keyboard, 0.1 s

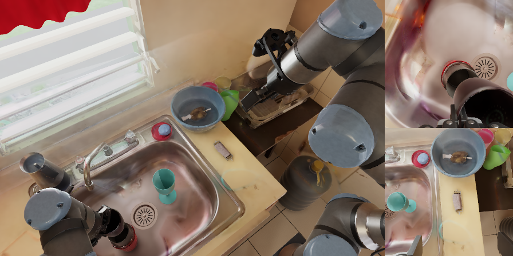R 171 497 429, -23 94 26, 85 6 53, 88. L -260 771 165, 3 100 7, 43 -8 90, 6. Camera 1050, 0 82 57, 100 0 0

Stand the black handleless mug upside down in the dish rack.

R> a5 f6 w6 k5 e2 L> d19 r8 w16 i4 l2 x6
